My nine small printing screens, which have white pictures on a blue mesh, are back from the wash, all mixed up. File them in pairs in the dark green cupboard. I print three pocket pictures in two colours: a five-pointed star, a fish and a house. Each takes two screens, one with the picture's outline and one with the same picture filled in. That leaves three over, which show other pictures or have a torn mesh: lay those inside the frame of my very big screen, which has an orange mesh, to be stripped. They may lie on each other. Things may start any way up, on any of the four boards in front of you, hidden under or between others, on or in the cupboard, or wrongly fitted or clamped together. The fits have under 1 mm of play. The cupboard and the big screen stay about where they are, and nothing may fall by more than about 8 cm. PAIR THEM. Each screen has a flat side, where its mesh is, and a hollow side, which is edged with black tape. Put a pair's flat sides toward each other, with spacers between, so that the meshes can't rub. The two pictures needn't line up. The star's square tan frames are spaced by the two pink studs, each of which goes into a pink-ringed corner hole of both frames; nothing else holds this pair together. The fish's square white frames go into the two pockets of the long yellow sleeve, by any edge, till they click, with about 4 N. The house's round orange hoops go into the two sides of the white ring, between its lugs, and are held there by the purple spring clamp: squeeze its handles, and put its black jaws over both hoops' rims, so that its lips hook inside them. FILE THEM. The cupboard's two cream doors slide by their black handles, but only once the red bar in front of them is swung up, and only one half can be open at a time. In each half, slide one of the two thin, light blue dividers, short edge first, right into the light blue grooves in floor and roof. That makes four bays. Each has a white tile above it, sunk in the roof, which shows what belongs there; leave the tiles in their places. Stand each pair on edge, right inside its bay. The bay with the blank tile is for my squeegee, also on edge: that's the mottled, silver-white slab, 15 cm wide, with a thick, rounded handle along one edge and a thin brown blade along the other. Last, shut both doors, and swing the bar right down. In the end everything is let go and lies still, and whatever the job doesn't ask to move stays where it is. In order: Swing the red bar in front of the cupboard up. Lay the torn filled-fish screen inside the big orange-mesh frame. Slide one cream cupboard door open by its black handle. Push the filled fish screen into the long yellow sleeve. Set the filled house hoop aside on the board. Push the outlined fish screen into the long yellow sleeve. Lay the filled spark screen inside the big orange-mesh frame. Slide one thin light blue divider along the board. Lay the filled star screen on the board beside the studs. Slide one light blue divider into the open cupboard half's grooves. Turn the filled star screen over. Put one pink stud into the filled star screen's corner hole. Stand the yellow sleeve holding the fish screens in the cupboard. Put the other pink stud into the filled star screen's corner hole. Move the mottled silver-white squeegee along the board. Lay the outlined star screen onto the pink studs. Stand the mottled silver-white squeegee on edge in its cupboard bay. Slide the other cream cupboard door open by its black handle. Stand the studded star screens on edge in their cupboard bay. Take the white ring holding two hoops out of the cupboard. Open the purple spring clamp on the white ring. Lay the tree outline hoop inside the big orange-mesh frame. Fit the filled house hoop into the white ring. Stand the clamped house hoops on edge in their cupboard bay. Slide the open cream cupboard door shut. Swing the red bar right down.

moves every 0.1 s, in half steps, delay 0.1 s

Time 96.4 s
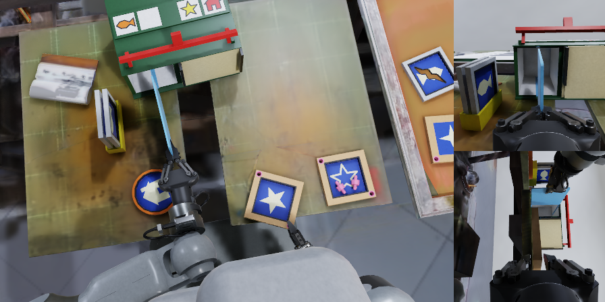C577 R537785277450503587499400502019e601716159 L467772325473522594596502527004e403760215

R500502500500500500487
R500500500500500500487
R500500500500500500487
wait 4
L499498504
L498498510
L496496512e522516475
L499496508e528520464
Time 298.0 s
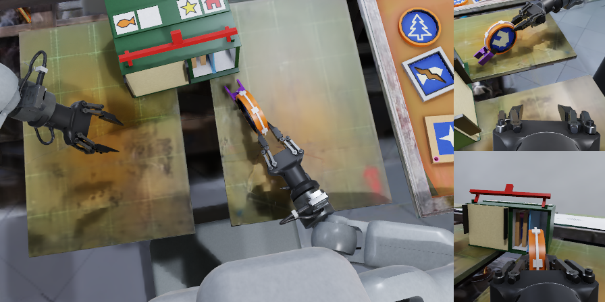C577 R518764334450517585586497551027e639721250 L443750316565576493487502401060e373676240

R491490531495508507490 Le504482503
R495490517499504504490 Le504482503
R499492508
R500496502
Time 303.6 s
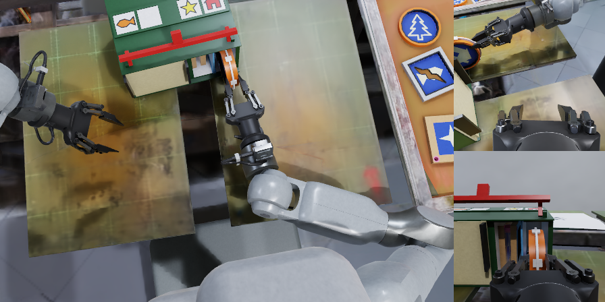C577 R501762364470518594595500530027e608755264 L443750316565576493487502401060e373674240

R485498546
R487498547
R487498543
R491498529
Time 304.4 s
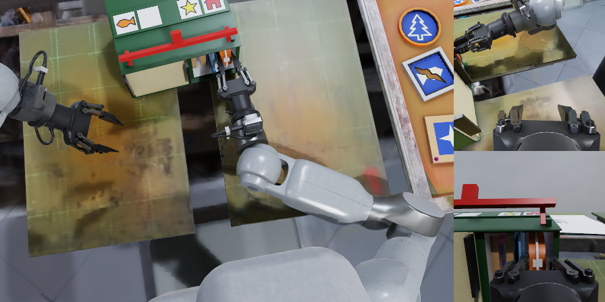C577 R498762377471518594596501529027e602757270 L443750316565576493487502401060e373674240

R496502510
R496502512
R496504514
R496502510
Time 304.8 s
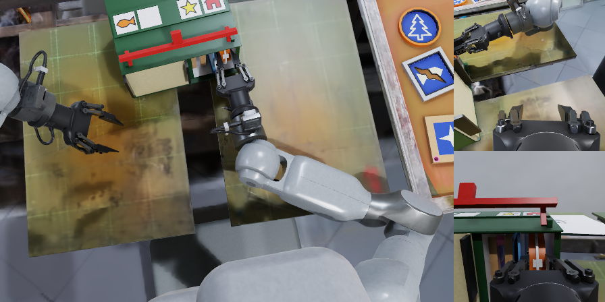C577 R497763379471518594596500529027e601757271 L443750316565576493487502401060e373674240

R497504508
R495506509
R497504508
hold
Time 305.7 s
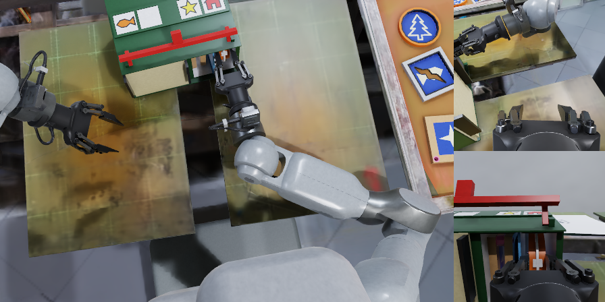C577 R496763381470518594595501530034e600757272 L443750316565576493487502401060e373674240

hold
hold
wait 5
R504502486
R508502473
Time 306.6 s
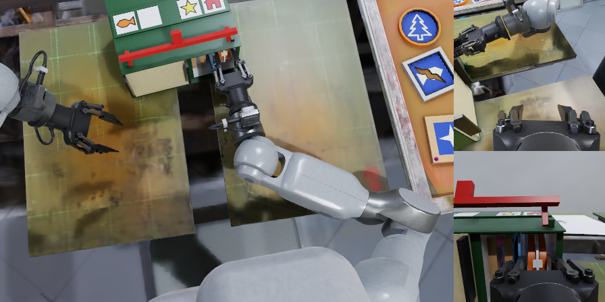C577 R497763381471518594596500529032e600757272 L443750316565576493487502401060e373674240

R508502465
R506502464
R508502459
R509502455
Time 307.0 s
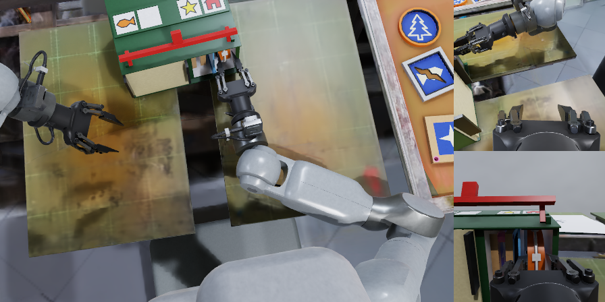C577 R499763375472517594596500529032e602757269 L443750316565576493487502401060e373674240

R505504466
R504504472
R506502475
R504502474
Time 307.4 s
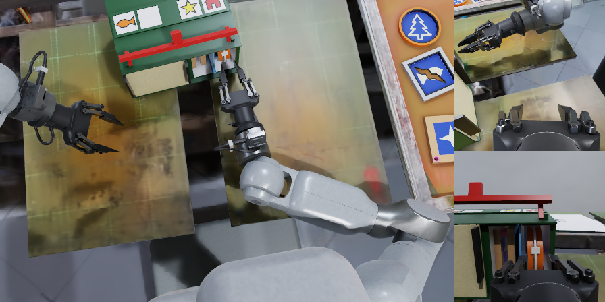C577 R500763369471517594596500529032e605757267 L443750316565576493487502401060e373674240

R503500478
R501500482
R500500484
R502502484
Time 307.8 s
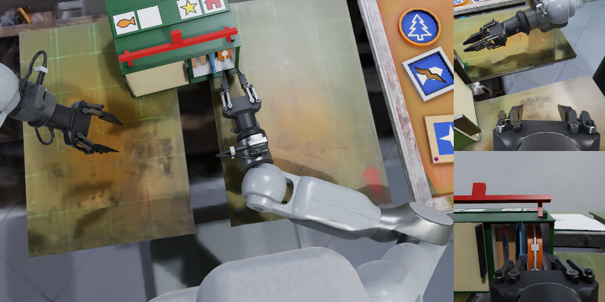C577 R501763365471518594596500529032e607756265 L443750316565576493487502401060e373674240

R502502484
R502502484
R500500490
R499500494
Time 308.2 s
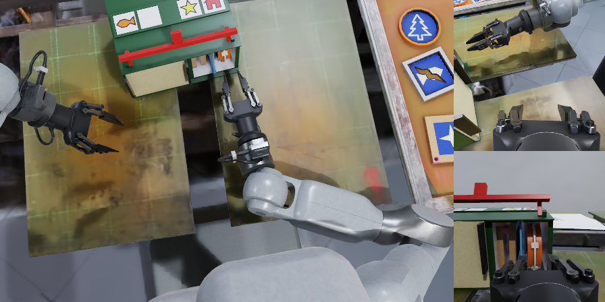C577 R502763364471518594596500529032e607756264 L443750316565576493487502401060e373674240

R499500496
R499500496
R499500496
hold
hold
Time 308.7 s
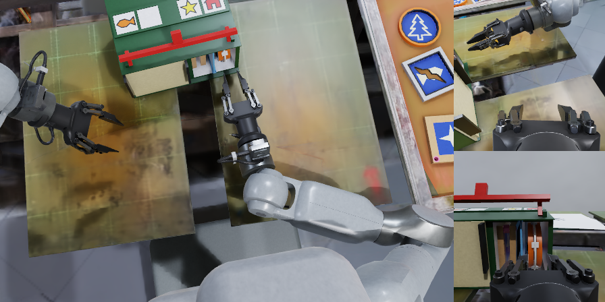C577 R502763363471518594596500529032e608756264 L443750316565576493487502401060e373674240

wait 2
R496514512498498500484
R493528521498498500484
R497534530498502498490
R494532527496502499500
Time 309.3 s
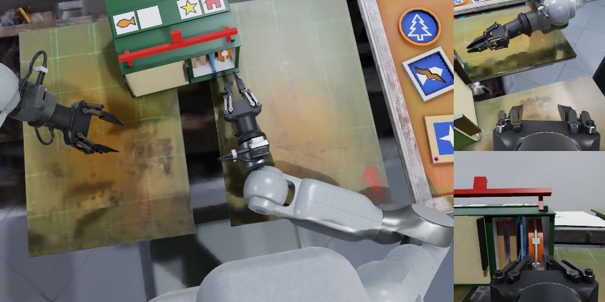C577 R501767365470519594595500530018e607756264 L443750316565576493487502401060e373674240

R491518517
R493514517
R495514519
R497516520498500498500
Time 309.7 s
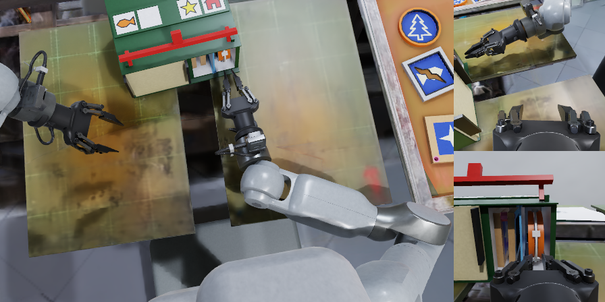C577 R500772369471520593596501530018e605757265 L443750316565576493487502401060e373674240

R496510514
R494504513
R494502513
R496500516
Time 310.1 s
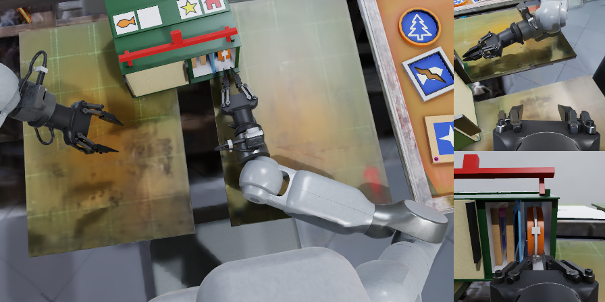C577 R499774371471521593595500530018e604757266 L443750316565576493487502401060e373674240

R496498516
R496498516
R496500512
R497500508
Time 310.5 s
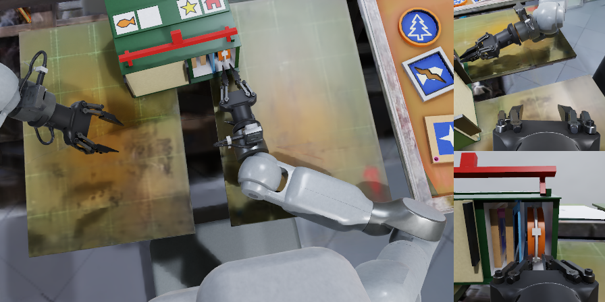C577 R499774373471521593595500530018e603757267 L443750316565576493487502401060e373674240

R497498506
R499498504
R499498504
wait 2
R497500506
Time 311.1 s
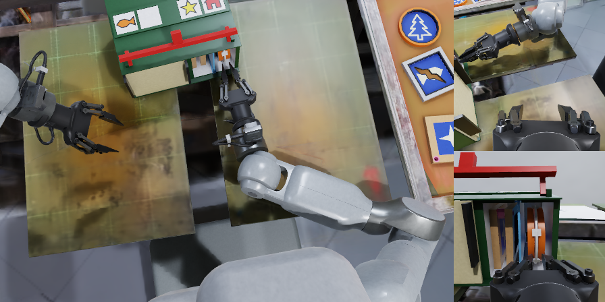C577 R499774374471521593595500530018e603758268 L443750316565576493487502401060e373674240

R497500508
R498500510
R498500510
R498500512
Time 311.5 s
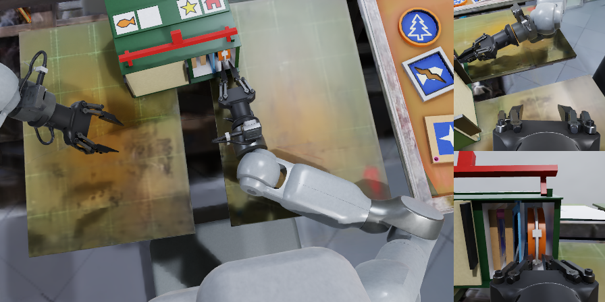C577 R498774375471521593595500530018e602758268 L443750316565576493487502401060e373674240

R496498512
R496498510
R496498510
R499500506
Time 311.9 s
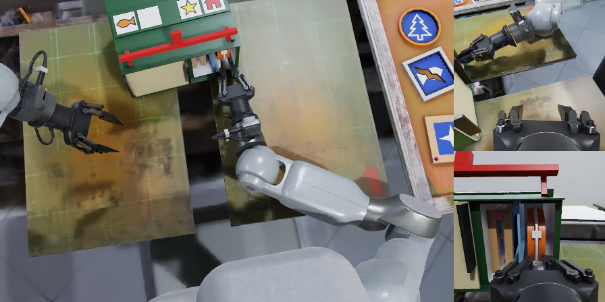C577 R498774377471521593595500530018e601758269 L443750316565576493487502401060e373674240

hold
hold
hold
R504498484500500500504
R509498467
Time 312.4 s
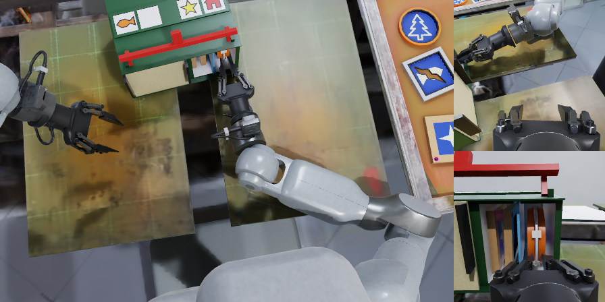C577 R498774378471521593595500530018e601758269 L443750316565576493487502401060e373674240

R514500448
R517504440
R514504437
R511502439496498499500
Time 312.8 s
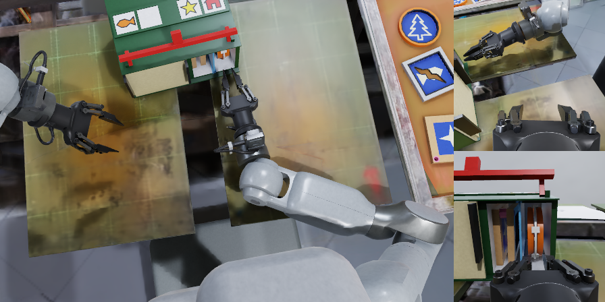C577 R500773368471521593596500530021e605757266 L443750316565576493487502401060e373674240

R487488453488492496500
R468476471481490493500
R442446483475486492500
R420428483469480489500
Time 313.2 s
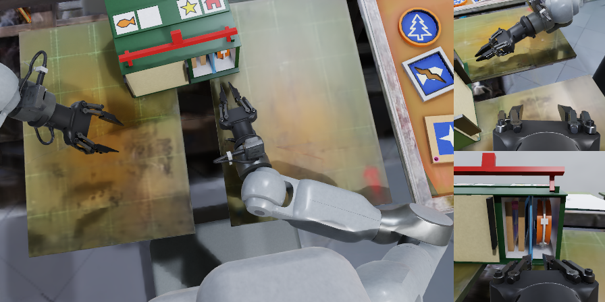C577 R495773359467539586593499537021e603756268 L443750316565576493487502401060e373674240

R417414489473482494500
R424418492476484496500e421480593
R442440495484488498500e451464583
R467454505495492495500
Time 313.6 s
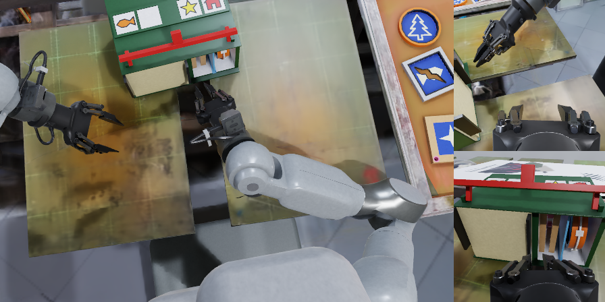C577 R481760356460556572588502547021e591755281 L443750316565576493487502401060e373674240

R484482501
R493490503e498486516
Re505490509
R506502503
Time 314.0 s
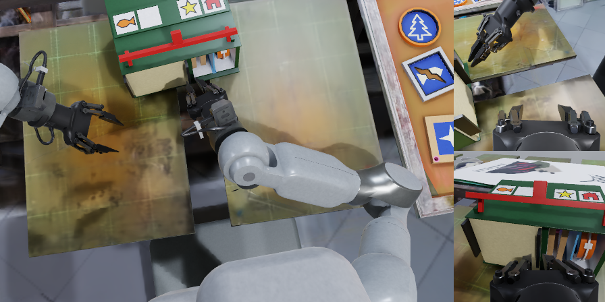C577 R478758356459557571587502549021e588752287 L443750316565576493487502401060e373674240

R506502501
R504502501
hold
hold
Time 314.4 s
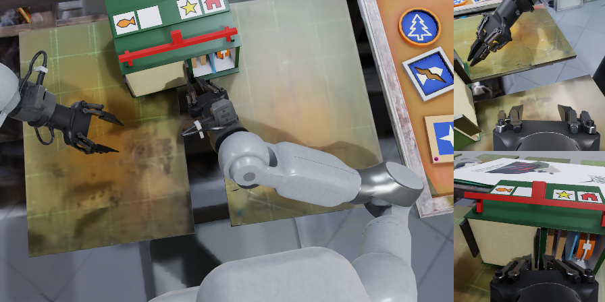C577 R479758356459558571587502549021e589751288 L443750316565576493487502401060e373674240

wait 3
R491512517
R482526536
R489524535e510466530
R499514522500502500500e519456535
R525502522502506498500
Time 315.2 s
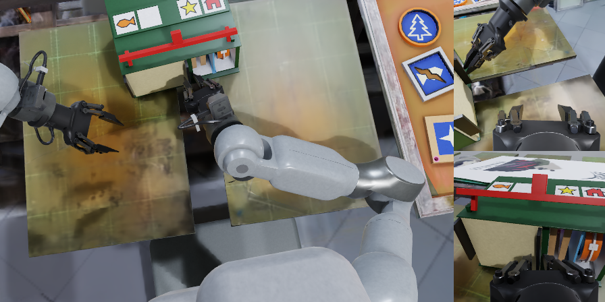C577 R477762361459558571587503548021e590748290 L443750316565576493487502401060e373674240

R538500516500508498500
R556500517500510500500e547458509
R570498521500512500500e559446509
R557496521503508496500
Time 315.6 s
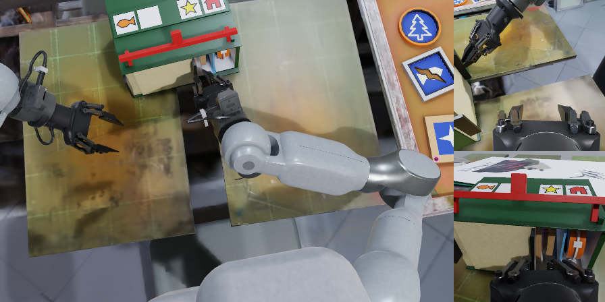C577 R486763364464558573590503543021e597741292 L443750316565576493487502401060e373674240

R555496521502510498500
R562496520502512500500e543464497
R554498517500510500500e538460502
R550496516503508496500
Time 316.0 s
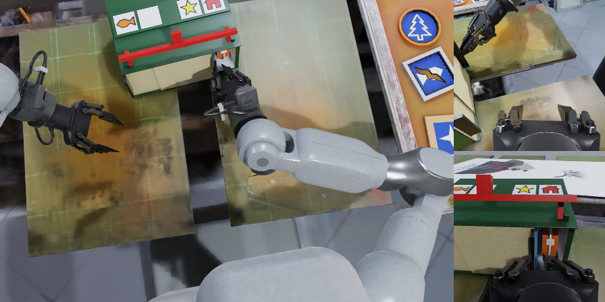C577 R497763367469558575593503536021e605735292 L443750316565576493487502401060e373674240

R544496515502508498500
R543496513500508500500
R537498512500506500500e523476497
R523498508e516476502
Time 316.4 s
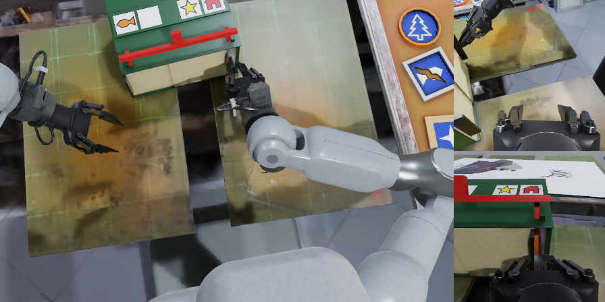C577 R504763370473558577595503532021e609732291 L443750316565576493487502401060e373674240

R517496507502502498500
R515496506
R515496506500504500500
R515496506
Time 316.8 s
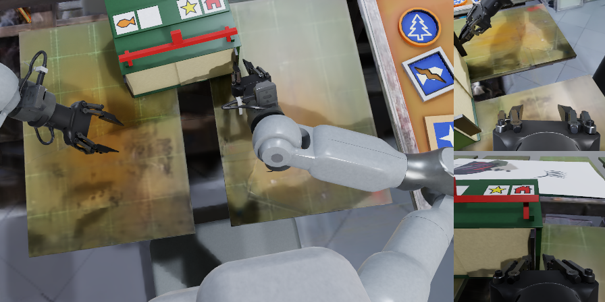C577 R507763370474558577595502531021e612729290 L443750316565576493487502401060e373674240

R510496504e508486503
R509496505e510482502
R511496506
R513496506
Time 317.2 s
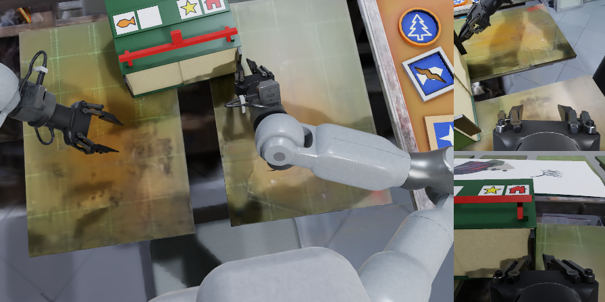C577 R509763371475558577596502529021e613727290 L443750316565576493487502401060e373674240

R510496504
R506496503
R504498503
R504498503
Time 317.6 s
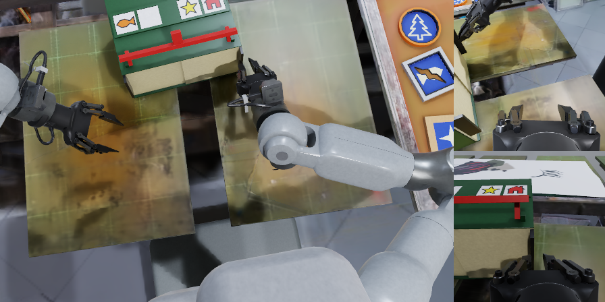C577 R510763371475558577595502530022e614726290 L443750316565576493487502401060e373674240

R504496503
R504498503
R504498503
R504498503
R504498503
R499492492502500500514
R495486483502500500514
R493476465500500500509
R493470452
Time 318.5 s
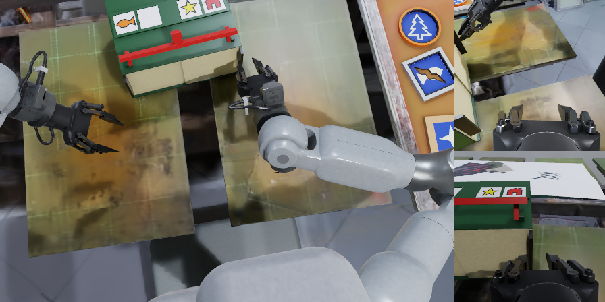C577 R511761369476558578596501528034e615726290 L443750316565576493487502401060e373674240

R476458458498488500500
R467456466494480497500e505462517
R439434487492478497500e477450547
R415418503493476495500
